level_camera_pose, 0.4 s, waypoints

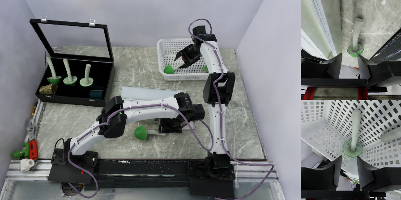R 175 836 715, -29 90 34, 55 44 -71, 41. L 56 835 348, -18 97 18, 4 19 -98, 44. Camera 939, 2 87 50, 100 -2 0
R544709429471590534555544429041 L514709337482597518504519402044

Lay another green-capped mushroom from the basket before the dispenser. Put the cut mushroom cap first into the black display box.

R546709427475591532555541427042 L513710336475595521498521402045
